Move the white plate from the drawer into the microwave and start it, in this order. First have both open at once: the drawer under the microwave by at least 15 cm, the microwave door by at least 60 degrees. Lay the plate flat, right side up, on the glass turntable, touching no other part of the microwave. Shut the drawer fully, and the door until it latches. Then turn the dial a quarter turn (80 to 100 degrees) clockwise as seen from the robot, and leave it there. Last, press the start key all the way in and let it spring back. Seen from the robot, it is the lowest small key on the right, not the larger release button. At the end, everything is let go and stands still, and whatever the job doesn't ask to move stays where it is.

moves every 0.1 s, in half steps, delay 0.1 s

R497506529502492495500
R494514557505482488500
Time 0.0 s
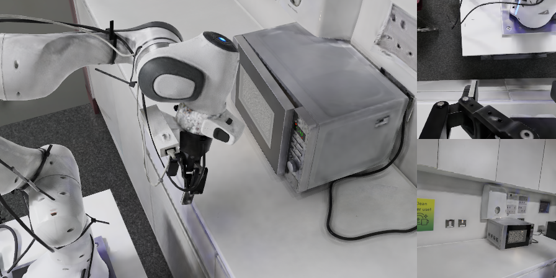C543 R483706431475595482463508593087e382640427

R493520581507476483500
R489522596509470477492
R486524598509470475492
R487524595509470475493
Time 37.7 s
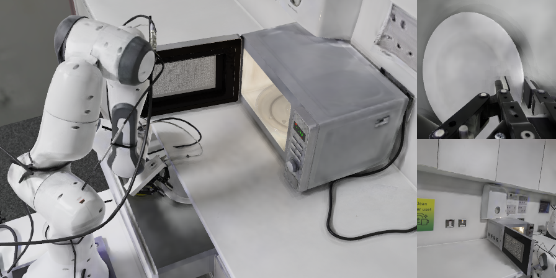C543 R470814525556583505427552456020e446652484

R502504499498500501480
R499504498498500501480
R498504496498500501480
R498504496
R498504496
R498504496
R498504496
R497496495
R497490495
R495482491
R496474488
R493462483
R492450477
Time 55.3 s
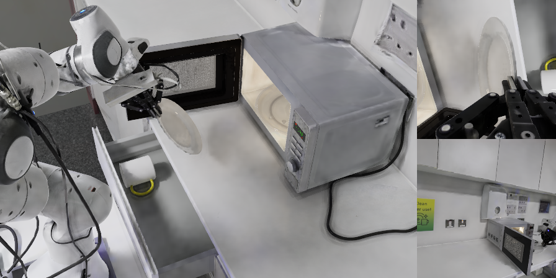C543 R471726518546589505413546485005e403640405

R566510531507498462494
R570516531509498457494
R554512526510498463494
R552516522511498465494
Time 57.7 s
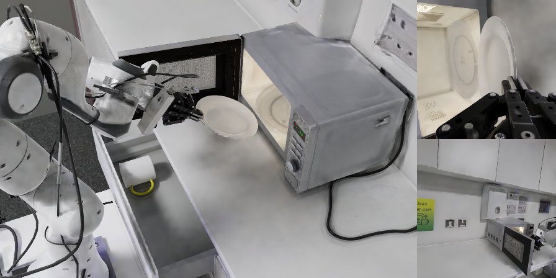C543 R497736527582556514446583486005e404633433

R499492498
R498496496
R495498496
R495500496
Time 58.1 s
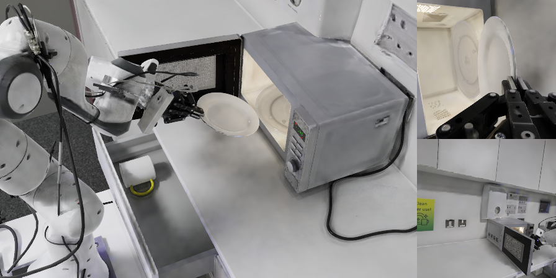C543 R497735527582555514446583487005e403633433

R495500496
R495502496
R495504496
R496504497
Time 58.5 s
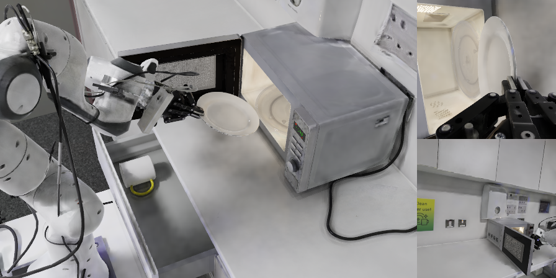C543 R497735527582555514447583487005e403633433

R496502497
hold
hold
hold
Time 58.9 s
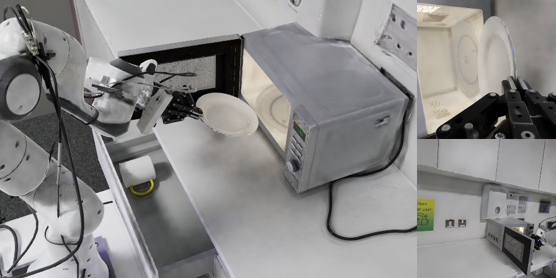C543 R496735527582555514447584486005e403633433

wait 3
R530506509501498493494
R558512517502494486494
R570518522502494483494
R588526531502494486494
R597532539502494486494
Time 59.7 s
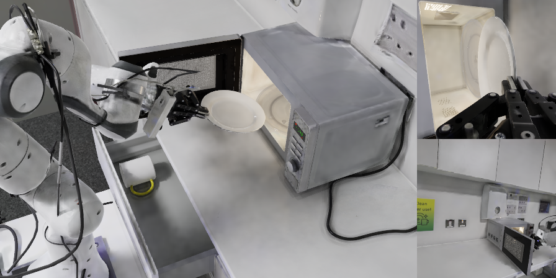C543 R503735527587546518456589486005e407633436

R592532542502494487494
R596534545502496490494
R598536546503496492494
R592534542501496493494
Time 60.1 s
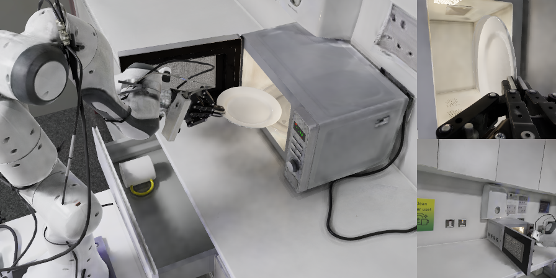C543 R515736532590538521464592485005e416632445

R597534542
R599534543
R592530542
R597530542
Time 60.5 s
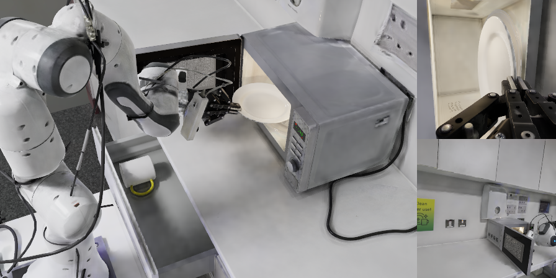C543 R527737537591535522468594485005e425633452

R600532545
R591534540
R586540539499500507494
R577544534499498507494
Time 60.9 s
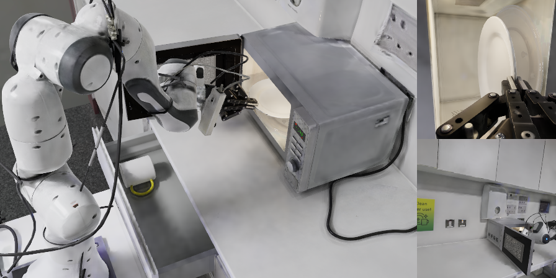C543 R539737541592533522469594486005e433636458

R563544530497498508494
R554548526498496510494
R545550522498496510494
R538548516498496510494
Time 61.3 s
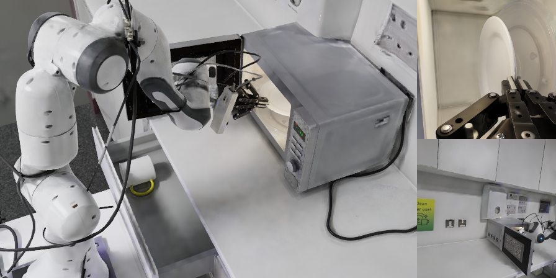C543 R546739545592533522470594486005e439638462

R532550513500498509494
R523550510500498509494
R520548508500498509494
R516546505500498509494
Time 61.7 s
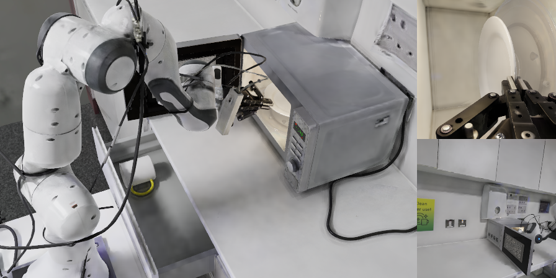C543 R548743546592534522469594485005e442640464

R515546503500498509494
R514544502499498507494
R512540501501500506494
R512534501501500506494
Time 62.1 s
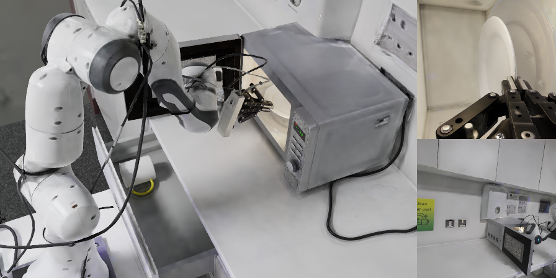C543 R549745546591534522468594485005e443641466

R511530499501500506494
R511526499
R511526499
R511526499
R511524499
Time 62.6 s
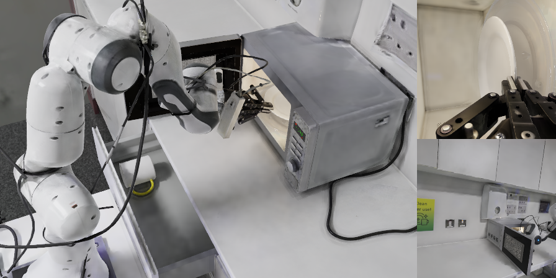C543 R549746546591535522468594485005e444642466

R507518501
R503512505
R498506505
R495506503
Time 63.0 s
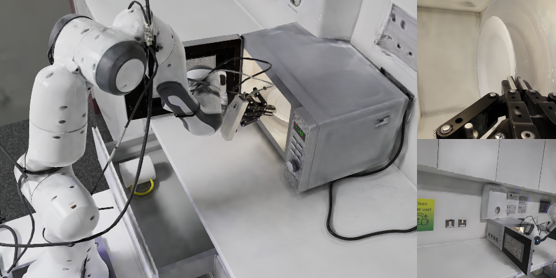C543 R551748546591536522467593486005e446643467

R494506501
R493506499
R493506499
R495506498
R494506497
R494506497
R494506497
R495506496
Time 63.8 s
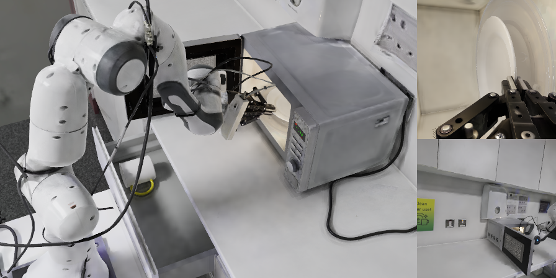C543 R551748547590536523466593486005e446643467

R495504496
R497504495
R497502495498500501515
R498500496498500501515
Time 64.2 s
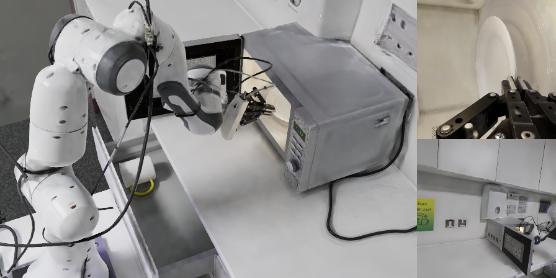C543 R550748547590537523466593486005e446643467

R498500496498500501515
R505490497501502497507
R497486495
R489480492
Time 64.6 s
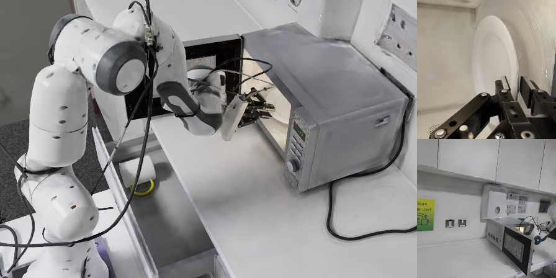C543 R549749547590538523465592485020e445642466

R477472490
R463466485
R440456480
R423448475
R428450475
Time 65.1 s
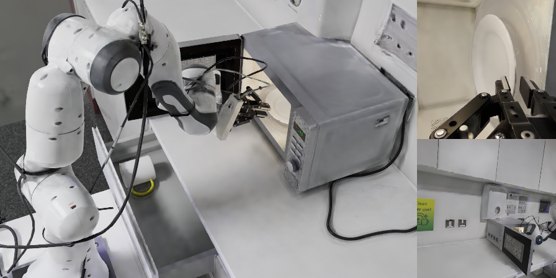C543 R543747546589539524464592486020e441640464

R421450469498504496500
R418452464498506496500
R426456466498506496500
R421462462499510498496
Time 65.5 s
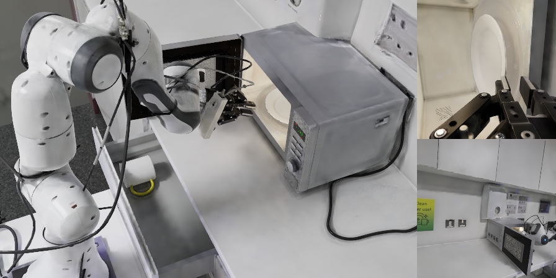C543 R531744543588540524462591486020e433636459

R419468457498512501500
R414472452498514501500
R412476449498514501500
R411476447499516503500
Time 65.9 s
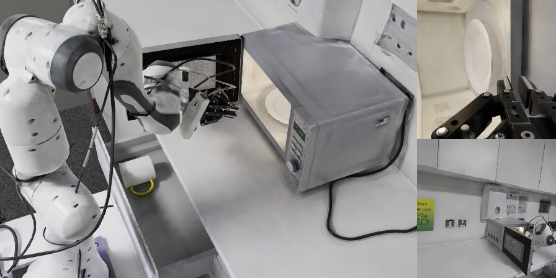C543 R519744539587545520457589487016e425634454

R412478444499516503500
R437476454499514498500
R437476454497514499492
R434478451498514501492
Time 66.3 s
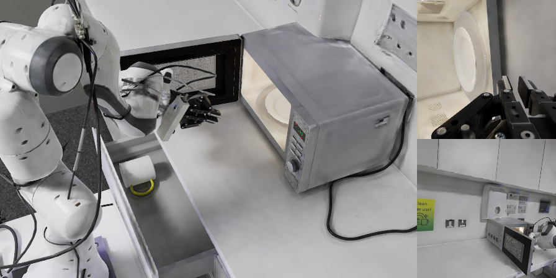C543 R507744533586549516452587490015e416632448

R424482450498516501493
R442478458497512499500
R438478456497514499500
R434478451498514501500
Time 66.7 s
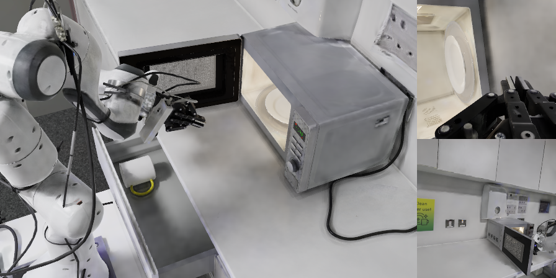C543 R496745529584554512447584493008e410632442

R428482449498516501500
R441480456497512499500
R449478459497512499492
R457480461497510499492
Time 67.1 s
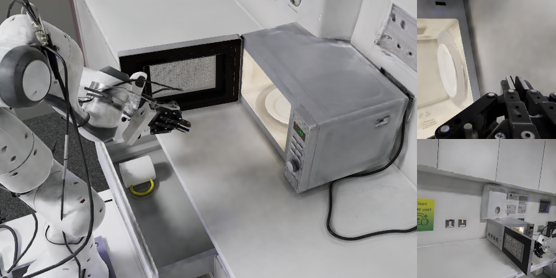C543 R486746525582557508443582496006e404633436

R461480464497510499493
R465482468496510497500e488506452
R471482470496508497500e493506456
R475484475496508497500
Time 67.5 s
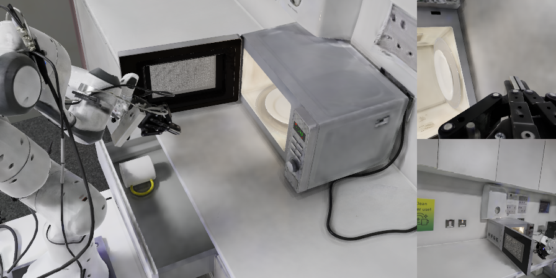C543 R480746522581558505442581498000e402634431

R483484475497508499500
R485484476497508499500
R486484478496506500500
R486484478496506500500
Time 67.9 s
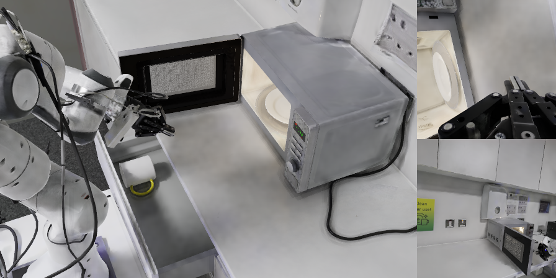C543 R477746520580559504441580499000e401634429

R490484481496506497500
R495484482496506497500
R501484484496506497500
R502484486496506497500
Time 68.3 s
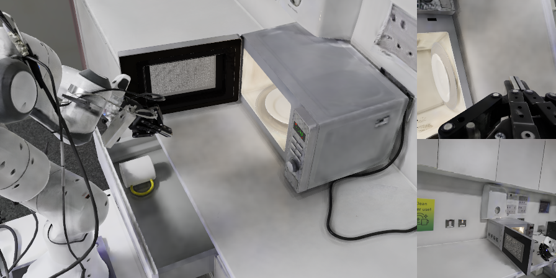C543 R475746520580560504440580499000e401634427

R502484486496504497500
R502484486496504497500
R501486488
R501490493
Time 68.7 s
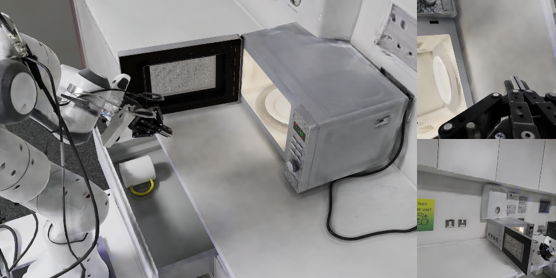C543 R475745518581559502441581499000e400634426

R500496496
hold
hold
hold
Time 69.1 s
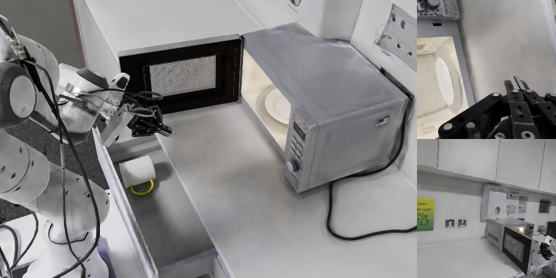C543 R475744518581559502441581499000e400635424

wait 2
R474514493
R450526486500502500500
R425536478
R437528483
R435528480503504496500
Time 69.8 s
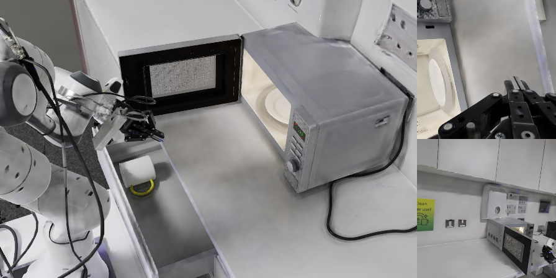C543 R467748515580560500440580497000e400635424

R433530479504506495500
R422534476505506497500
R437528483505506497500
R436532482505506497500
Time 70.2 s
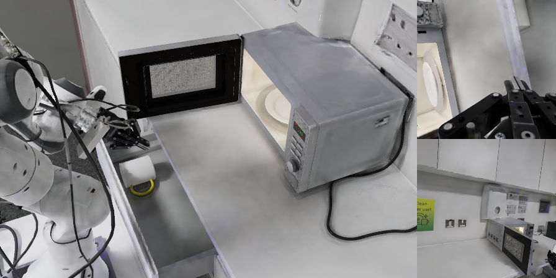C543 R457752512580560499440580498000e400635423

R432536482505506497500
R419542479505506497500
R435536484504506498500
R434538485504506498500e516488548
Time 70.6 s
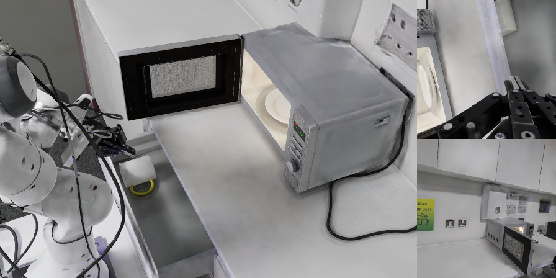C543 R447757508580559498440580499000e401635424

R431540484504506498500
R416546483504506498500
R432536491504506498500
R432544491504506498500
